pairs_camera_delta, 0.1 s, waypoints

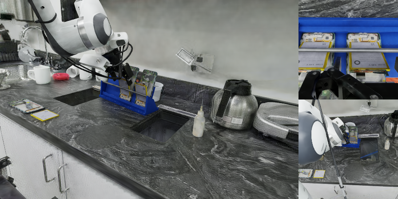R -115 -74 820, 25 71 66, -77 -27 58, 88. Camera 324, 7 -94 -34

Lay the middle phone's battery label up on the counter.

position x=+3 y=+4 z=+8 rotation rx=-0.1 ry=-0.3 rz=-0.4 grip=-1
